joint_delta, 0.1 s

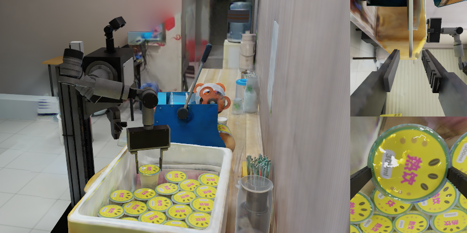R joints 48 27 -59 -93 110 76 -94, 289 -562 201, -1 0 -100, 94 35 -1, 86. L joints -26 -96 149 -116 -72 19 37, 64 -117 166, 46 -89 1, -1 0 100, 27. Camera 519 -1777 870, -10 93 -34, 99 10 0

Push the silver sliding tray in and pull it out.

R575519525518538599484493 L508427501562491504553498
